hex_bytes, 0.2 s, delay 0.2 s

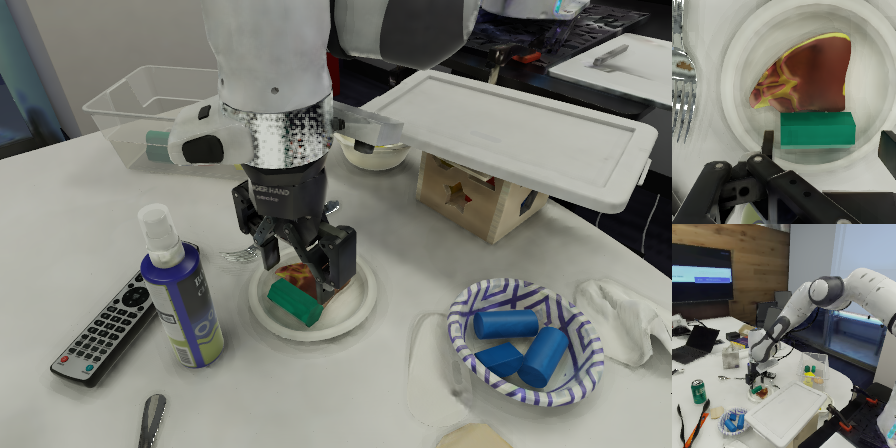R -43 352 322, 2 100 0, 77 -2 -64, 77. Camera 405, 0 65 76, 100 0 0

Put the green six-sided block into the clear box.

8007FE84780080080021D
